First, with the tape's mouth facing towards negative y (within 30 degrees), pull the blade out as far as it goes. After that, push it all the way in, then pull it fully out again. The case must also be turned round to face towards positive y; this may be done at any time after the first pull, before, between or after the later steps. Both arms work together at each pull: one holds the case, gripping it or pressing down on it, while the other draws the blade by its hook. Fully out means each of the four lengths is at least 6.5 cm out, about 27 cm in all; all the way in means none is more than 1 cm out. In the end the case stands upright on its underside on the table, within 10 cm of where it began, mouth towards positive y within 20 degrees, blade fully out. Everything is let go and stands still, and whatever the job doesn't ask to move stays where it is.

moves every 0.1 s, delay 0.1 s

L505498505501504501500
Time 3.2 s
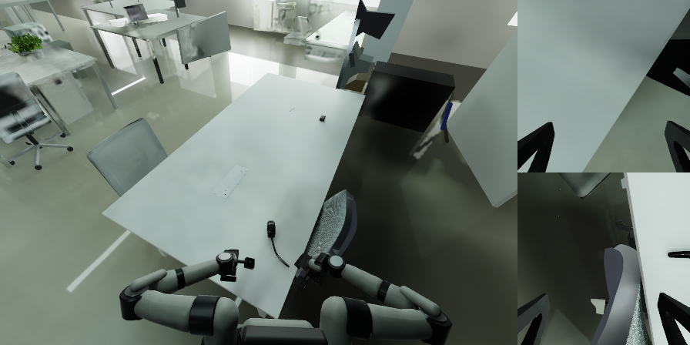C546 R562766340499600498426500567089e621678281 L472766344499600500497500400089e417678294

R498501498 L510496512503508503500
R498501498 L518494520505514504500
R498500499 L522492526506518505500
L524492528506519506500e518493525
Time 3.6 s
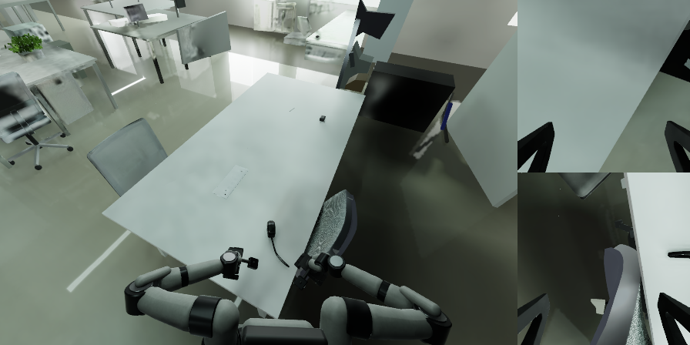C546 R562766340499600498426500567089e621678281 L477765349494600505481504402089e420678299

R498500498 L525492528506519506500e519491525
L525490530508519506500
L525490530508519506500
L524495526506519506500
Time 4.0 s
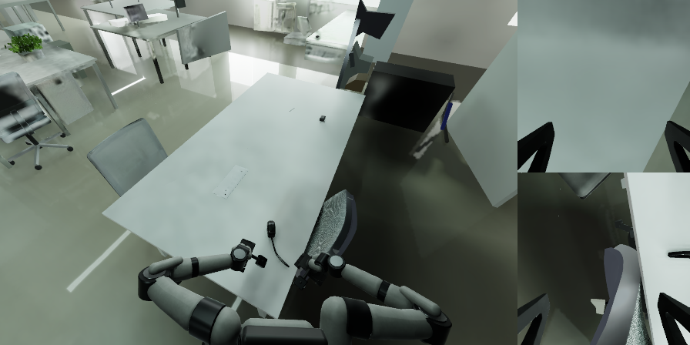C546 R562766340499600498426500567089e621678281 L486763358490598514459509409089e426676306

L524497525505519506500
L524496526506519507500
L524497526506519507500
L525499526506519506500
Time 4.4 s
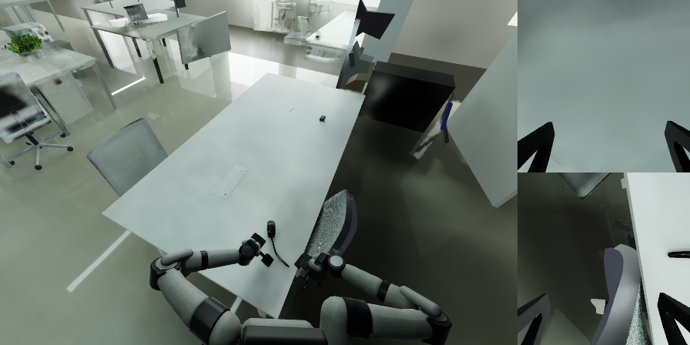C546 R562766340499600498426500567089e621678281 L496762369487596526434511426089e433676314

L524500526506518506500
L524501526507518506500
L525502526507519506500
L526503526506519506500
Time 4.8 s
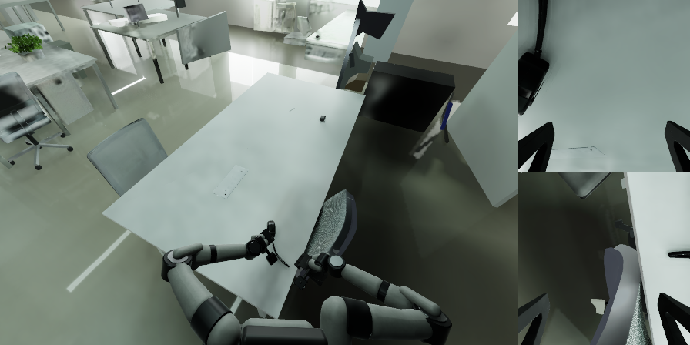C546 R562766340499600498426500567089e621678281 L505763378487592537417510446089e440678319

L527504527507519506500
L528504527507520505500
L528505526507520505500
L525506524506518505500
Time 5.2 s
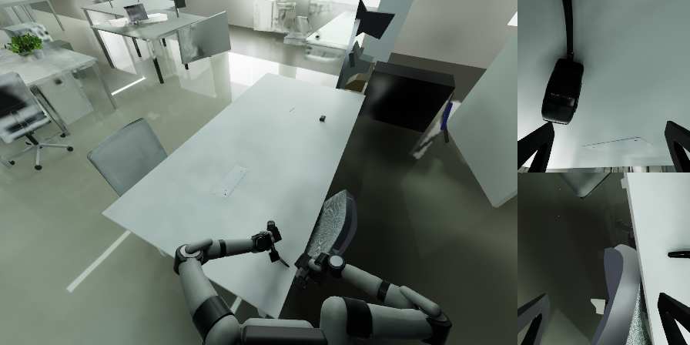C546 R562766340499600498426500567089e621678281 L514765388491588547405507470089e448680324

L523505520505515504500
L519504516504512503500
L513503509503507501500
L511503508502506501500
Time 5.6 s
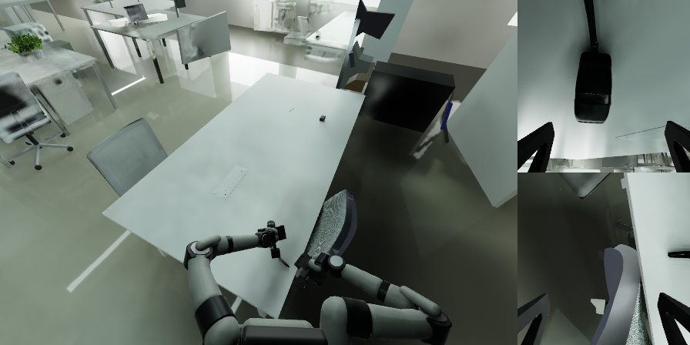C546 R562766340499600498426500567089e621678281 L520767394495585553401503485089e454681327

L510503508502507502500
L510503509502507502500
L510502507502506501500
L509502506502504500500
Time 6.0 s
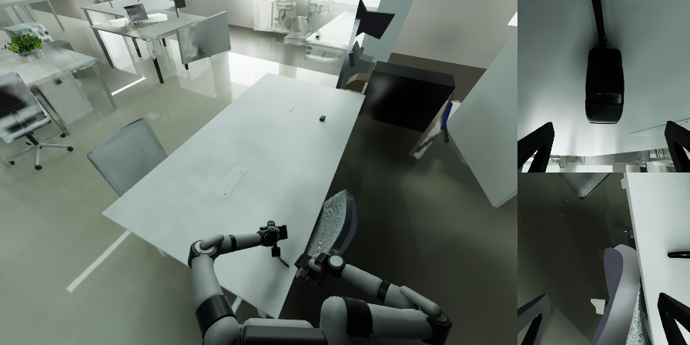C546 R562766340499600498426500567089e621678281 L523768396496583555400501493089e457682328

L507502505501504500500
L507502505501504500500
L507501505502504501500
L508501505502504501500
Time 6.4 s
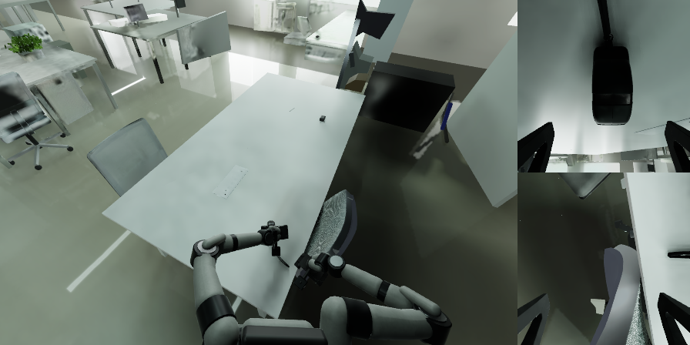C546 R562766340499600498426500567089e621678281 L524769398498582557400500496089e458683329

L506501503501503500500
L504501501
L502500501
L502500501
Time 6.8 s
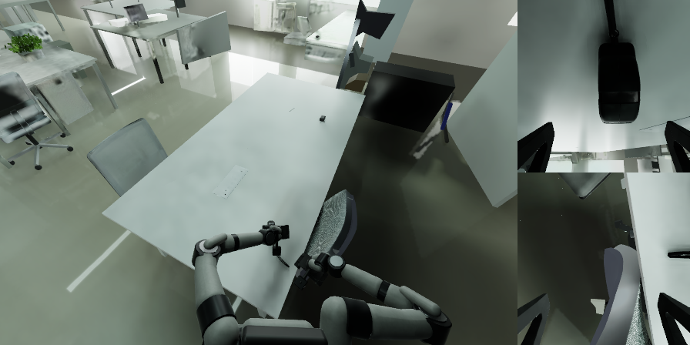C546 R562766340499600498426500567089e621678281 L526769398499582557400500498089e459683329

L502500501
L502500501
hold
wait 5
L496509507500499500482
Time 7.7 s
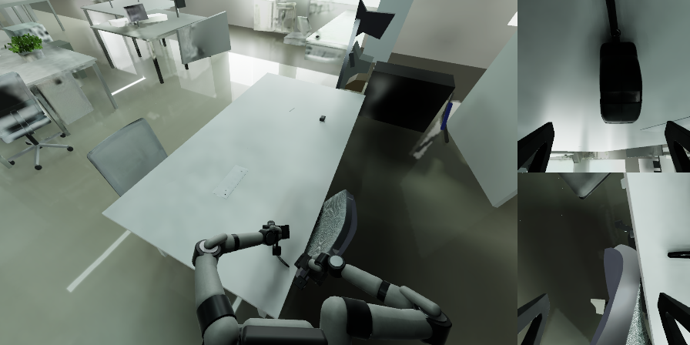C546 R562766340499600498426500567089e621678281 L526769399499582557400500499089e460684329

L491517514500498500482
L492514510499498500491
L497511508
L501510510
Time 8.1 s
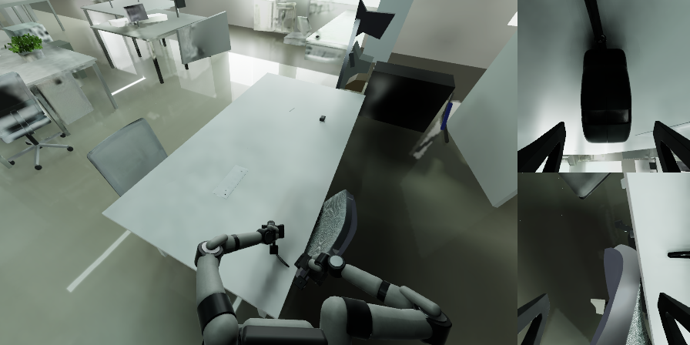C546 R562766340499600498426500567089e621678281 L523775403498582557400499497071e461687330

L499512511
L499509505
L502506505
L503505506
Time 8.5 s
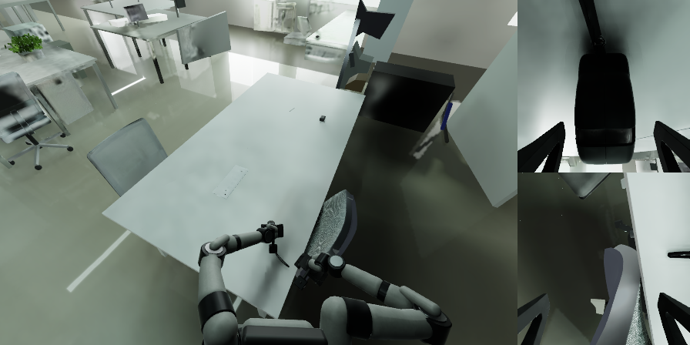C546 R562766340499600498426500567089e621678281 L522779406498582557400499497071e463690330

L501506506
L501506504
L502504504
L502503504
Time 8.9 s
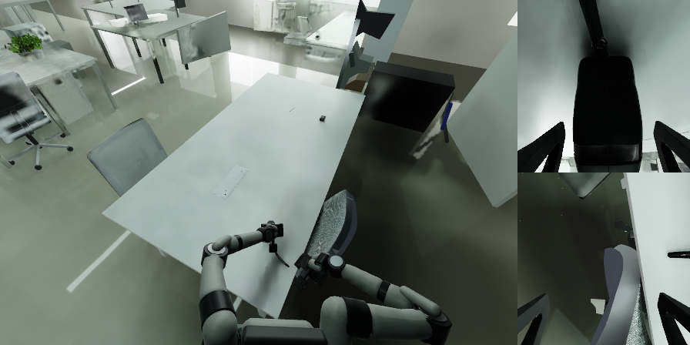C546 R562766340499600498426500567089e621678281 L522781408498582557400499497071e465692331

L501503504
L501503504
L501502503
L502500502500499499460
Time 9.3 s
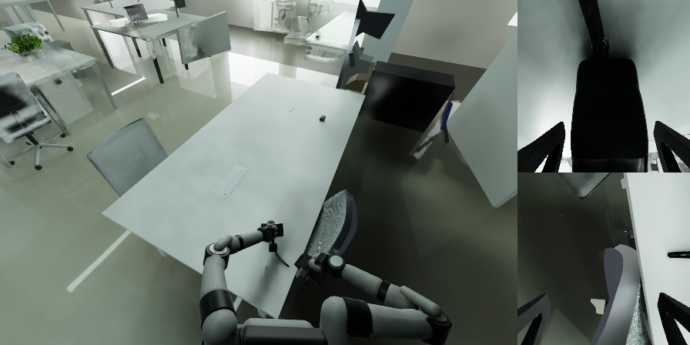C546 R562766340499600498426500567089e621678281 L522783409498582557400499497071e466693331

L501499501500499499460
L500498501500499500460
L500498501500499500460
L500498501500499500460
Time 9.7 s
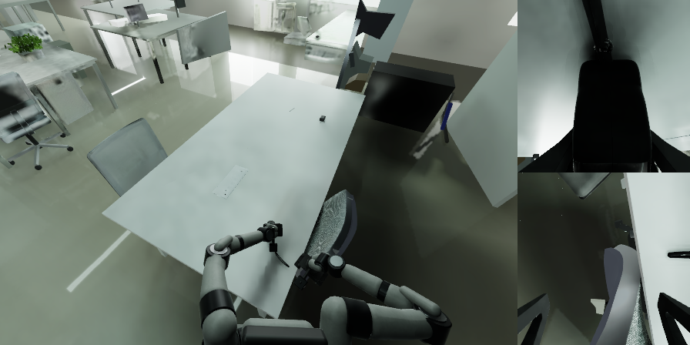C546 R562766340499600498426500567089e621678281 L523783409498582557400499497042e467694331

L500498501500500500460
L501498501
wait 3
R497498502502500502460 L498493496501501499490
R493496505504499504460 L496487491501503498490
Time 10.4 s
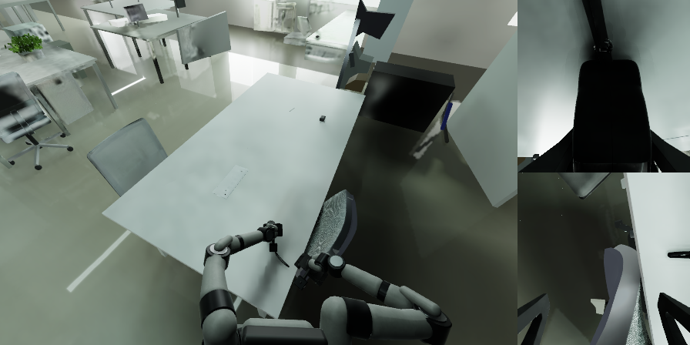C546 R561766340498600499426499567075e621678281 L523783408498583556400500498042e465692331

R487492508507499507470 L489477486501505497490
R484490510509499509491 L483469486502506495490
R487491509508499508500e497488498 L484471490502506496490
R488491510508499508500e496487498 L483473488502507495490
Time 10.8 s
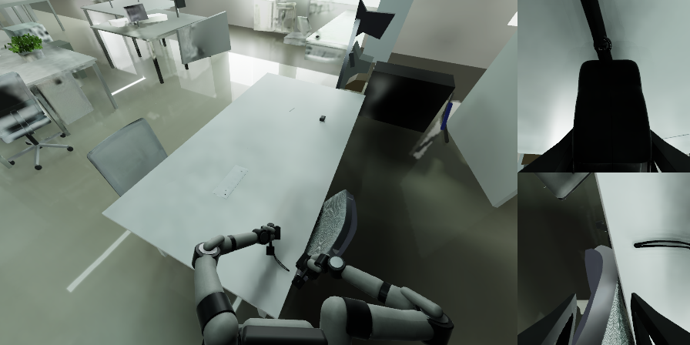C546 R555763343487599509426484565044e621676280 L519775401507583556400504506042e456686328

R487488513510498509500 L485473482501509494490
R488488514509498507500 L488478485501507495490
R487492510508499507500 L484478486501507496490
R482490511510499510500 L485475481502510494490
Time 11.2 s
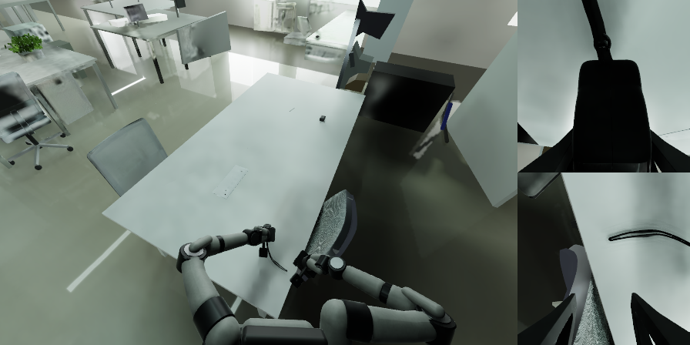C546 R550759347477595520427469561044e620673279 L515768394519582554402512516042e447678323

R486492507508499508500e496493501 L489480485502508495490
R489494508507499507500e496492502 L485482487502508495490
R486490515511499509500 L485479480502512494490
R479485521515498512500 L483478474501514492490
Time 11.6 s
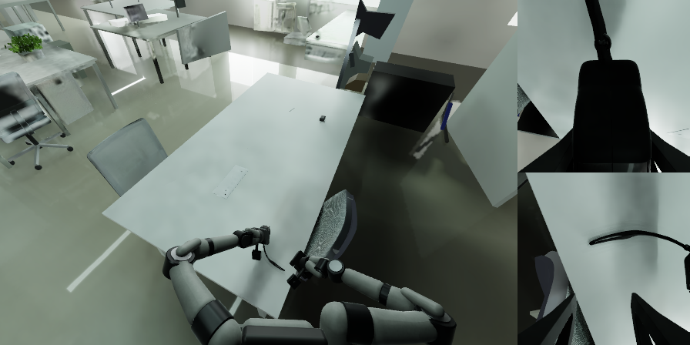C546 R543755350464588531430452554044e619673279 L511761386534580550407520531042e439671316

R480491515512498512500 L480479476502513492490
R479493512511498512500 L481482476502513492490
R478494512511499512500e496507511 L482484474501514492490
R480495513511499512500e495508513 L483487474501514491490
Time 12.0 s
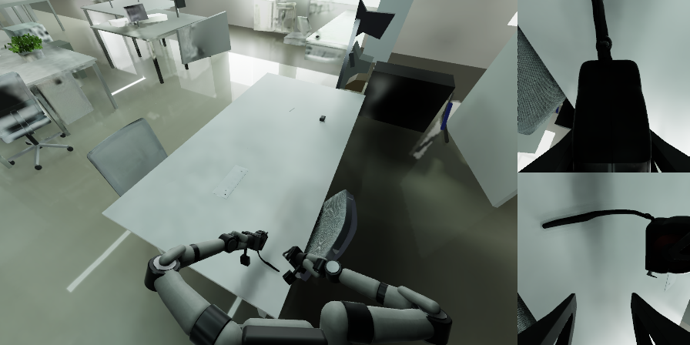C546 R534751356449574544439433542044e619675282 L504755376552575542417530548042e432666307

R480495514512498511500 L483488473501514491490
R480492518514498511500 L484491473501514491490
R479496515512498512500 L485491473502514490490
R480499513511499512500 L488493480502511492490
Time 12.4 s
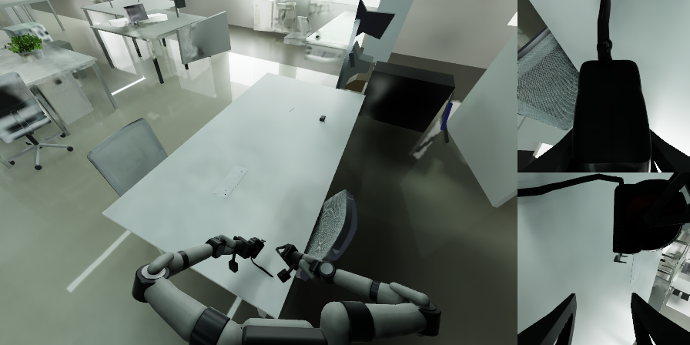C546 R526748360438559552448420528044e618680286 L498753367566569532431538561042e427665301

R480497514511499512500 L490497485501507494490e479520483
R481504514507499507500e491519519 L495498493500504497490e481521487
R484510514502500503500e489515519 L496501494
R486510512 L497505491
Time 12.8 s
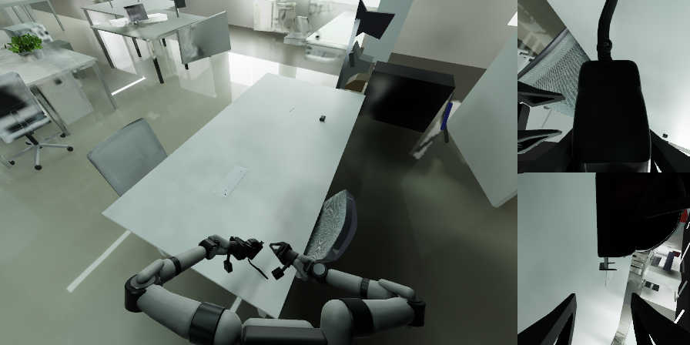C546 R518750366431544557458411518044e615689293 L494751363572564527438541567042e422669297

R492503508 L502500495
R495505507 L503495498
R496505509 L502496498
R496506510 L502496499
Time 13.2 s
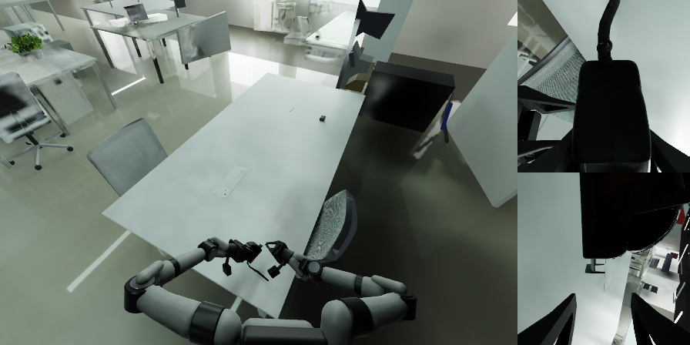C546 R514750369430543557459410517044e613692297 L495752362572564525439542567042e421670296

R496506506 L500497501e496505496
R498507506 L501498501e495506496
R499506506
R499505507 L498505497
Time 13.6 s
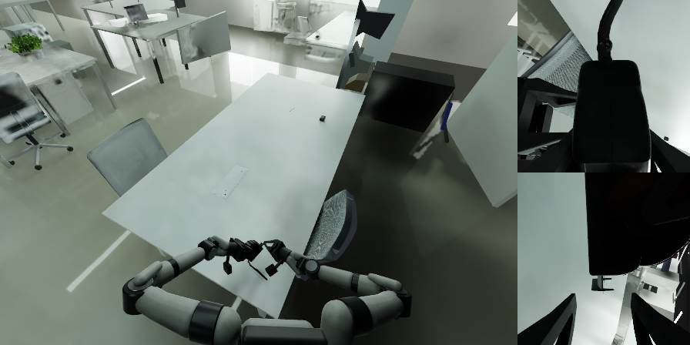C546 R512751370430543557459410517044e612694298 L495750363573563526440542568042e420671296

R499505506 L498503499
R500505506
R501505505 L500498503
R502504504 L501499502
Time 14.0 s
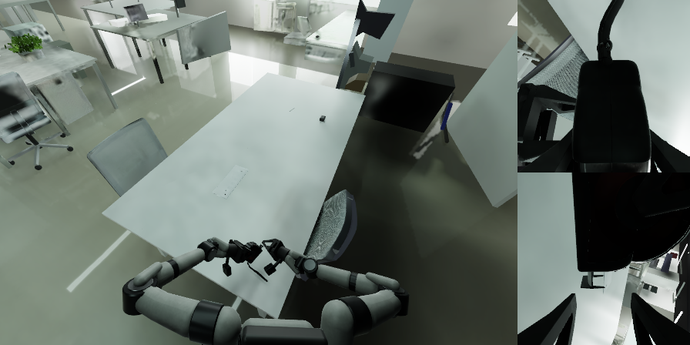C546 R511752371430542557459410517044e611695300 L495751362573564525440543568042e420671296

R503504503 L501500500
R503503503
R503503503
R503503503
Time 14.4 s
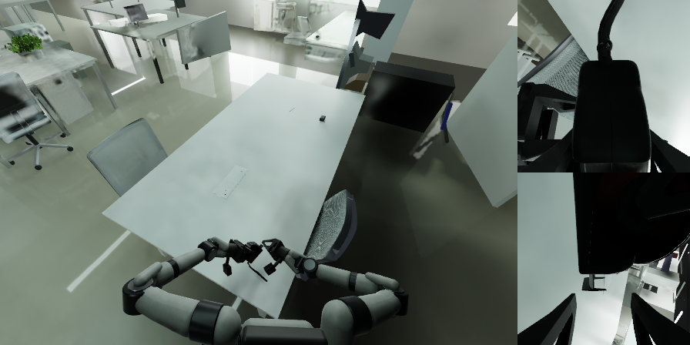C546 R511752371430543557459410517044e611695300 L495751362573564525440543568042e420671296

R502502502
R501501501
hold
hold
R496505502500500499489
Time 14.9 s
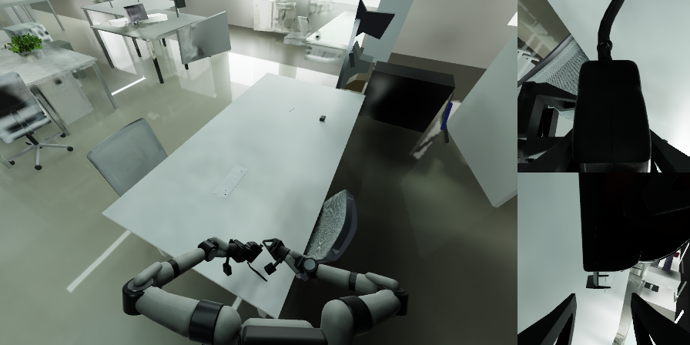C546 R512753371430543557459411517044e610696300 L495751362573564525440542568042e420671296

R493509504500500499489
R492508503500500500492
R494504502
R497501501
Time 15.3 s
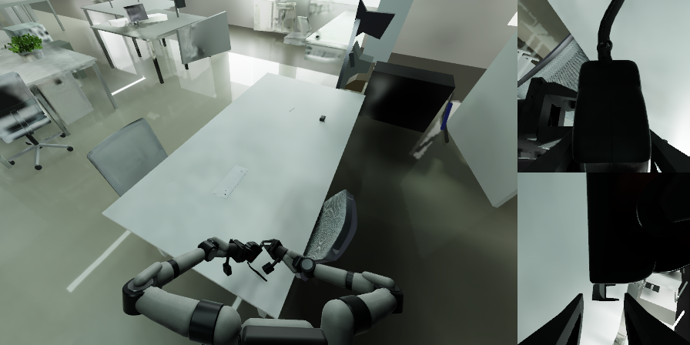C546 R509755373431544557458411518033e609698302 L495751362573564525440542568042e420671296

hold
hold
hold
hold
R500500500500500500467
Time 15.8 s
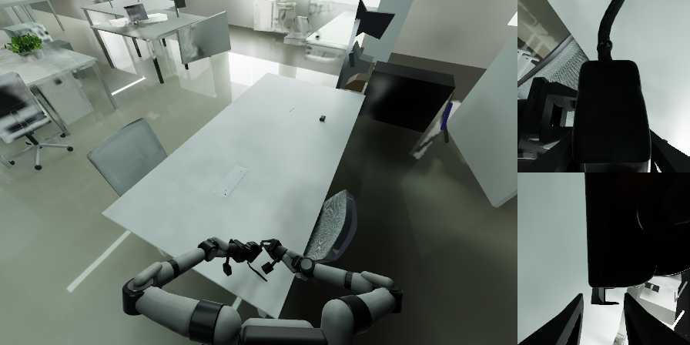C546 R509755373431544558458411517033e609698302 L495751362573564525440542568042e420671296

R500500500500500500467
R500500500500500500482
R500499500500500500487
R500499500500500500487
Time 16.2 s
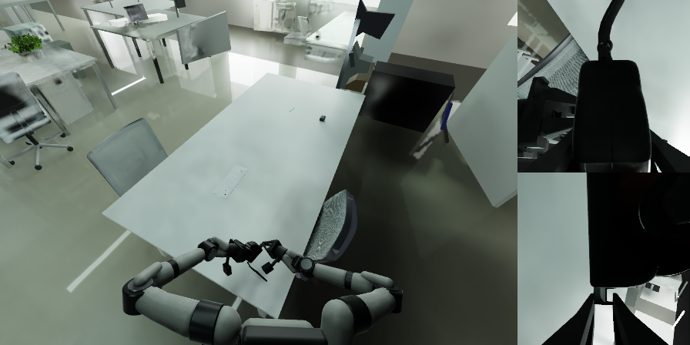C546 R509756373431544558458411518014e609698302 L495751362573564525440542568042e420671296

R500499500500500500487
R509497510
R519494521
R526493529
R529492531
R529492530
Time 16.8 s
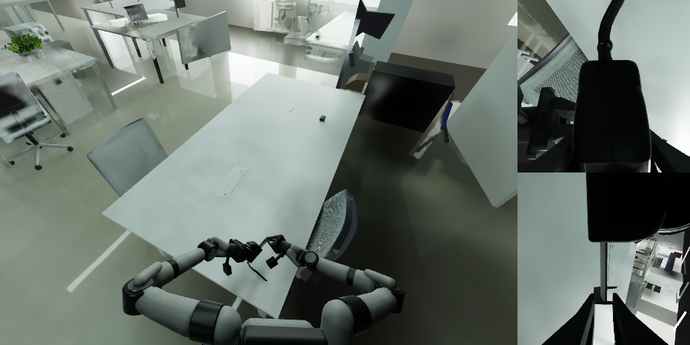C546 R515754380431544557458411518014e610697302 L495751362573564526439542568042e420671296

R522494522
R521494522
R524494525
R529492531
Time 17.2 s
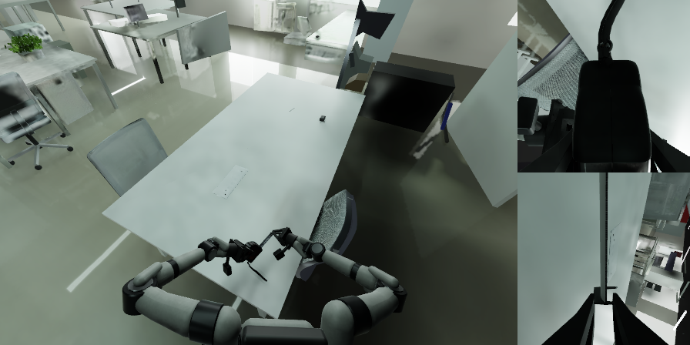C546 R525752390431544557458411518014e610695303 L495751362573564525439542568042e420671296

R521494521
R520495521
R523494524
R529492530
